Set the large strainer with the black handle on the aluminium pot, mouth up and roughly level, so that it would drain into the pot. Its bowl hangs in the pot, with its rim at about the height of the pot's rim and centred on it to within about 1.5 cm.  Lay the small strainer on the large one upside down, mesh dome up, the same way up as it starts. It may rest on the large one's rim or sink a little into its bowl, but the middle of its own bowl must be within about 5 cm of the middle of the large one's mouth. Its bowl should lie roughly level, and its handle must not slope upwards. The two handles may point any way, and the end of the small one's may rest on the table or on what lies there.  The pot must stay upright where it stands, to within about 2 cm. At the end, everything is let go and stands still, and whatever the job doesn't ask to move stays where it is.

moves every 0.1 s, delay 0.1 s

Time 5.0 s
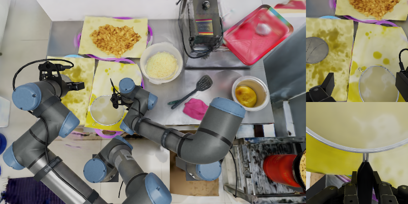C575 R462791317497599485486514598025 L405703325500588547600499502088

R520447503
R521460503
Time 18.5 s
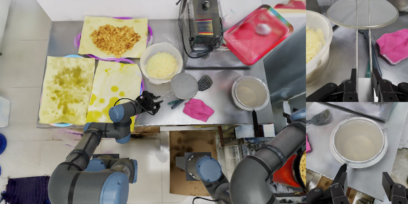C575 R663737299477581554592499539054 L509767324569561539547502412025

L575505483500506497490
L575505486500506498490
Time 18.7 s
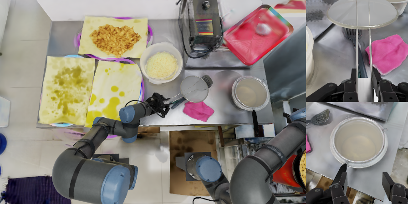C575 R663737299477581554592499539054 L523768321572560536544501410025

L575505489500505498490
L576506494500505498490
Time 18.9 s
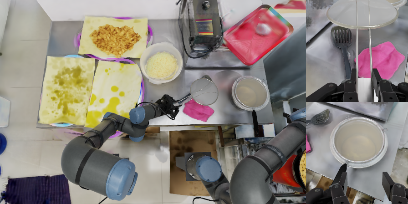C575 R663737299477581554592499539054 L536769319574559533540501409025

L577507496500505498490
L577508501500505499490
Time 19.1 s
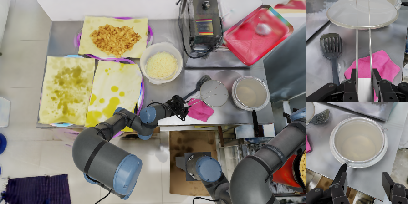C575 R663737299477581554592499539054 L550770318576558531538500407025

L576508504500504499490
L575509509500503499490
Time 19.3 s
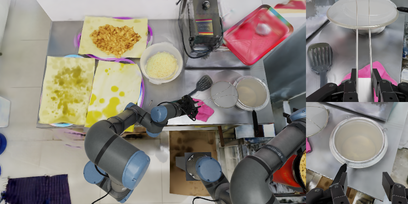C575 R663737299477581554592499539054 L564771318577557529535500406025

L575510511500503499490
L571510515500503500490
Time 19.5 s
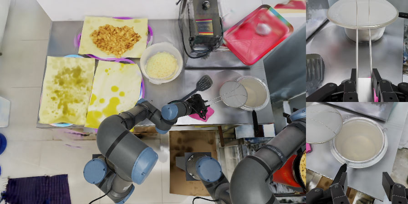C575 R663737299477581554592499539054 L577772320578557527533500406025

L567510517
L551508514500502500490
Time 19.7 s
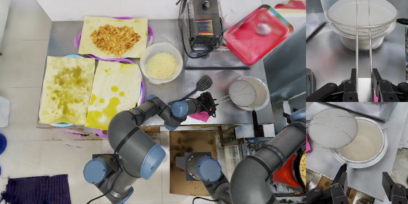C575 R663737299477581554592499539054 L590774323578557526531500405025

L538506510
L517504505
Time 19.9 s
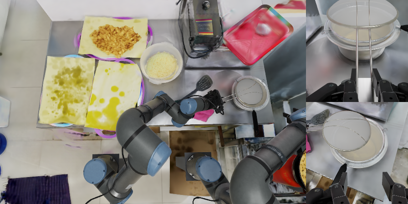C575 R663737299477581554592499539054 L599775325579556525530500405025

L508502502
hold
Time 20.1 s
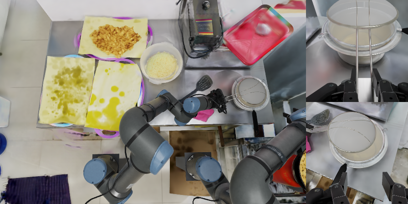C575 R663737299477581554592499539054 L602776326579556525529500404025

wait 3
L499508500
L499517500
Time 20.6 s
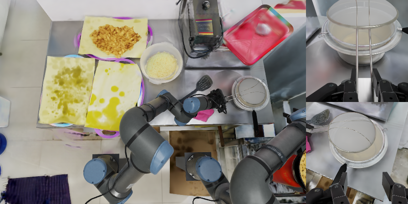C575 R663737299477581554592499539054 L602776326579556525530500404025

L498522500
L498522500
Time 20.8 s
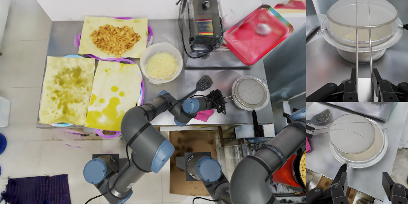C575 R663737299477581554592499539054 L602779326579556525530500404025

L498517500
L499515500
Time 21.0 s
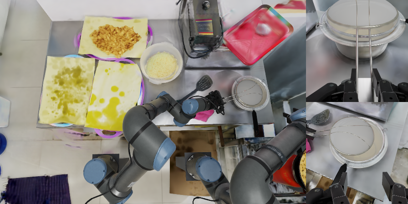C575 R663737299477581554592499539054 L602783326579556525530500405025

L500508500
L500504500
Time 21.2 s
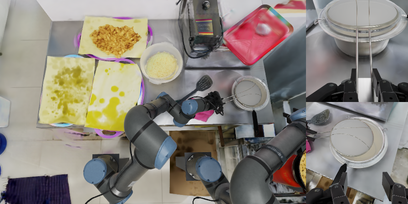C575 R663737299477581554592499539054 L602785326579556525530500405025

hold
hold
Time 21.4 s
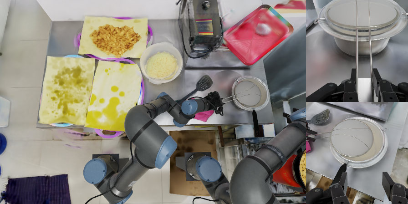C575 R663737299477581554592499539054 L602786326579556525530500405025

L500501500500500499529
L500500500500500499529
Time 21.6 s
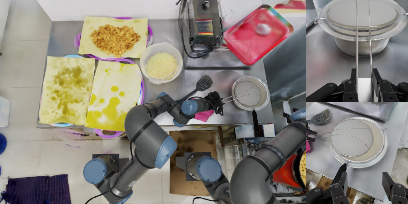C575 R663737299477581554592499539054 L602786326579556525530500405025

L500500500500500500529
L500499500500500500521
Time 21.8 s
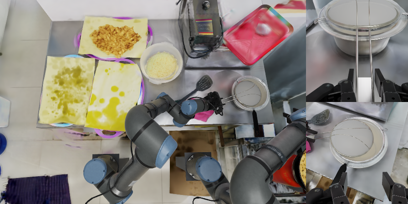C575 R663737299477581554592499539054 L602786326579556525530500404039

L496491499500500500509
L493483498
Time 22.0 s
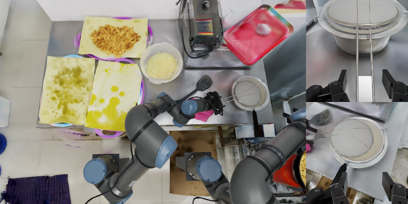C575 R663737299477581554592499539054 L601786326579556525530500405054

L484468495
L478458494
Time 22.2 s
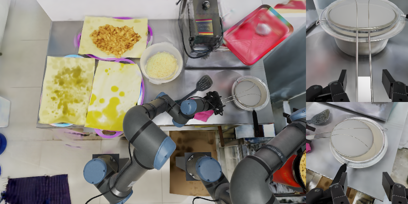C575 R663737299477581554592499539054 L600783326579556524530500405054

L474449492
L474450493
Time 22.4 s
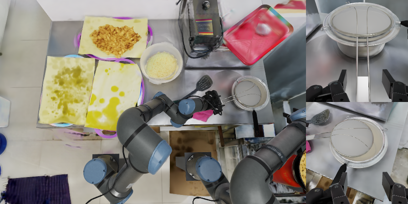C575 R663737299477581554592499539054 L596775324579556524530500405054

L480460494
L485470496
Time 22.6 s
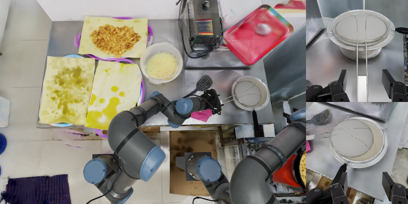C575 R663737299477581554592499539054 L591766323579556524530500405054

L493486498
L497494499
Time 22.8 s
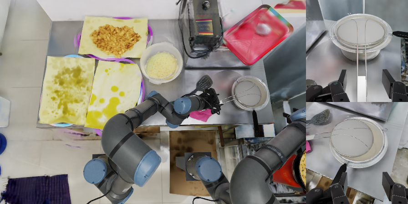C575 R663737299477581554592499539054 L589762322579556524530500405054

hold
hold
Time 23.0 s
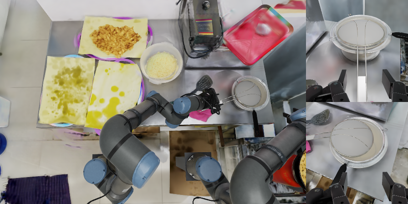C575 R663737299477581554592499539054 L589761322579556525530500405054

hold
hold
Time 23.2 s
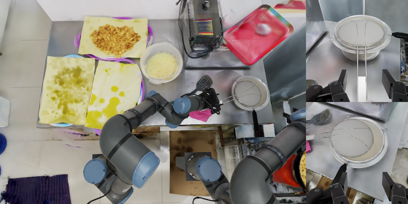C575 R663737299477581554592499539054 L589761322579556525530500405054

hold
hold
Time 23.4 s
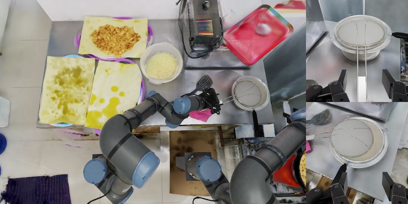C575 R663737299477581554592499539054 L589761322579556525530500405054

hold
hold
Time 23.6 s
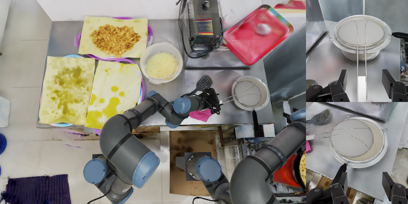C575 R663737299477581554592499539054 L589761322579556525530500405054

hold
hold
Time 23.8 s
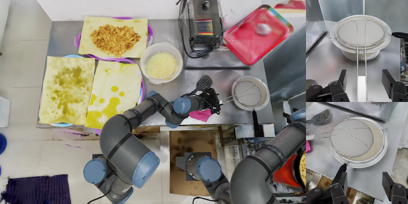C575 R663737299477581554592499539054 L589761322579556525530500405054

hold
hold
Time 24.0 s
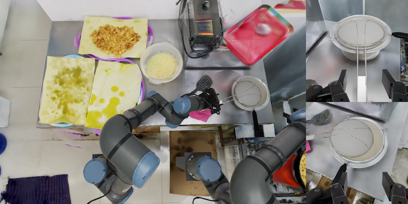C575 R663737299477581554592499539054 L589761322579556524530500405054

done
